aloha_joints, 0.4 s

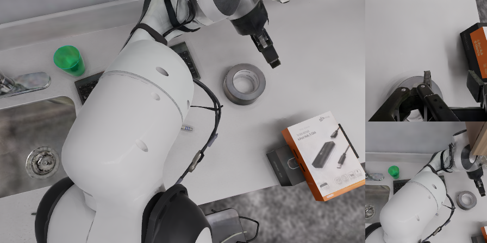R joints -4 44 -34 -68 -17 100 -117, 555 -450 170, -43 -49 -75, -89 12 44, 49. Camera 294 -150 758, 25 -7 -97, -26 -97 0
[-0.071, 0.774, -0.600, -1.195, -0.303, 1.743, -2.045, 0.60]

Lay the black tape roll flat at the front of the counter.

[-0.008, 0.670, -0.595, -1.434, -0.243, 2.031, -1.777, 0.60]
